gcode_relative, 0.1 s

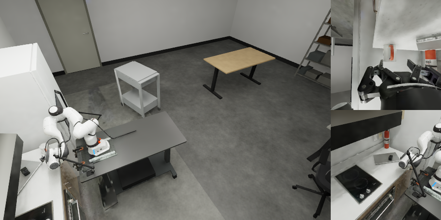R 437 -78 91, 32 -87 -38, 94 35 0, 82. Camera -183 1389 1584, -33 -68 -65, -90 44 0

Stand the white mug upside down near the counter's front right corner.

M2
